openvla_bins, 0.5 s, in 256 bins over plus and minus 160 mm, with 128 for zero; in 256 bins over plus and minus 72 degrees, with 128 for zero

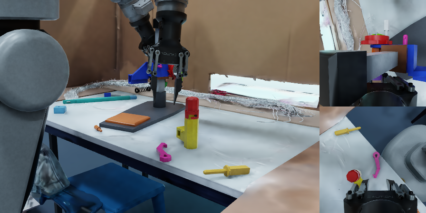R 11 -16 740, -8 100 3, -99 -7 -13, 43. L 19 -133 1124, 45 77 45, -74 60 -30, 20. Camera 272, 1 -97 -24

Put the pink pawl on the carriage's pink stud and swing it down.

125 172 106 100 131 116 112 128 128 128 128 128 128 0
